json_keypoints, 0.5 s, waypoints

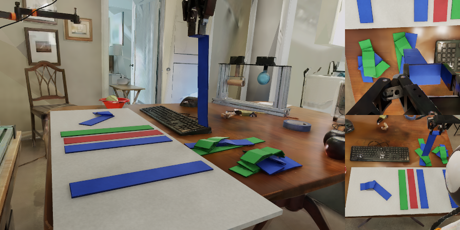R 563 -80 335, 0 -2 -100, 1 100 -2, 49. Camera 199 -654 249, 46 86 -22, 89 -46 5
{"arm": {"points": [562.6, -76.9, 454.8, 562.5, -114.0, 335.6, 563.4, -45.0, 334.1]}}

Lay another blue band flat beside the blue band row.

{"arm": {"points": [553.7, -115.9, 390.1, 551.8, -143.1, 269.9, 552.8, -86.7, 270.4]}}
